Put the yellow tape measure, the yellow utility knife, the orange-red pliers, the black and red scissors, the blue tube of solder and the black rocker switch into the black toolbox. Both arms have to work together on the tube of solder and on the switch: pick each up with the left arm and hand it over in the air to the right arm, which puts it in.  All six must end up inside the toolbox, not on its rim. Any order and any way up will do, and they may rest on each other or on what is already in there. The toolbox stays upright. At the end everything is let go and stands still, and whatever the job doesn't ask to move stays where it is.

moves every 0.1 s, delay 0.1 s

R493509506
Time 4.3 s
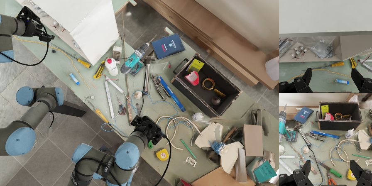C580 R511735253534586538575500434087 L376742373531589533574500432088

R485517513
R473534523497497500500
R468543527494494499500
R464553530489487499486
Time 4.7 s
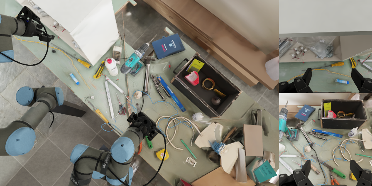C580 R505743258533587537577498436087 L376742373531589533574500432088

R465555530486484499486
R465558530483479500472
R465559530482477500484
R465558530481474501471
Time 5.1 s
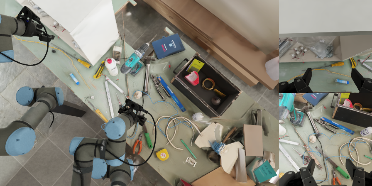C580 R492763269527592528588488455065 L376742373531589533574500432088

R465558530481474502484
R465558530481473504474
R464559530482472505488
R465558529483472506488
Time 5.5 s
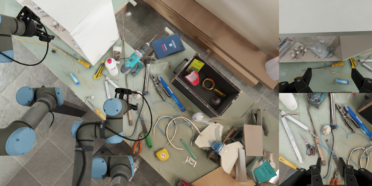C580 R480784280517598512598484490037 L376742373531589533574500432088

R465558529485473507500
R466559528487477507500
R465559529489479507500
R471557523492485505500
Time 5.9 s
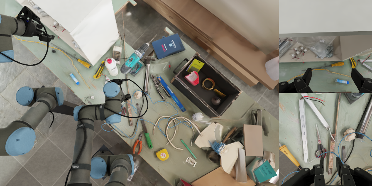C580 R467806291507600498597494524031 L376742373531589533574500432088

R477555516494488504500
R489545504497495502500
R496537496499497501500
R501519494
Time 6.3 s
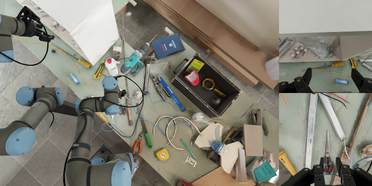C580 R460824296503600492593500536031 L376742373531589533574500432088

R500509497
hold
hold
R501513497
R502525493
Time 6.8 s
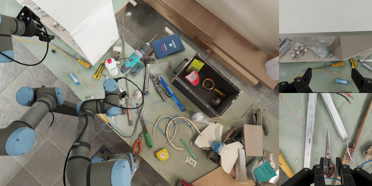C580 R460828295503600492593500537031 L376742373531589533574500432088

R503533489
R504532487
R504525489
R504519492
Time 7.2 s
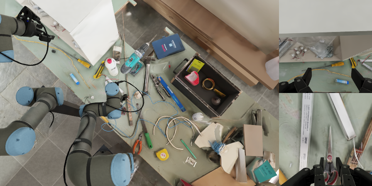C580 R461839291503600492593500537031 L376742373531589533574500432088

R502509497499501500469
R501505498499501500469
R500501499500500500471
R500500499500500500480
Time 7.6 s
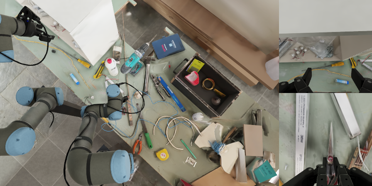C580 R462842290503600491593500536020 L376742373531589533574500432088

R500500499500500500480
R500500499500500500480
R498496504
R495492508
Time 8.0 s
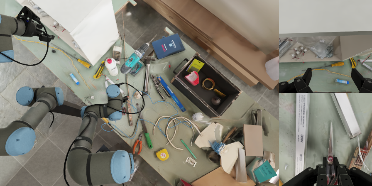C580 R462842289503600492593500536020 L376742373531589533574500432088

R490491516
R487494520
R485496523
R485497522
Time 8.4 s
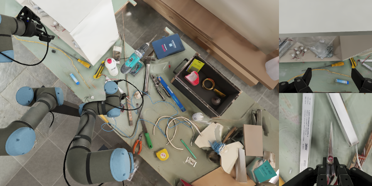C580 R458840295503600492593500536019 L376742373531589533574500432088

R486496520
R489496517
R493497509
R497499504
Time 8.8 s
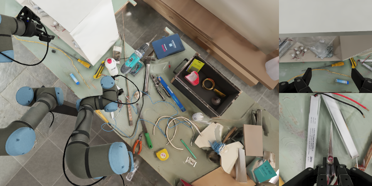C580 R454838302503600492593500536019 L376742373531589533574500432088

hold
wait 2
R499487503
R497473506
R501453514
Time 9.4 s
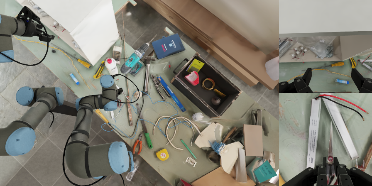C580 R453836303503600492593500536019 L376742373531589533574500432088

R506443518
R525441517
R540446511500501500490
R558457504
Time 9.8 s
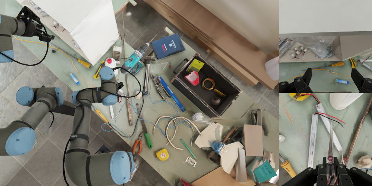C580 R458817308503600492593500536019 L376742373531589533574500432088

R564463501
R571472498500501500490
R573476498
R575485497500502500490
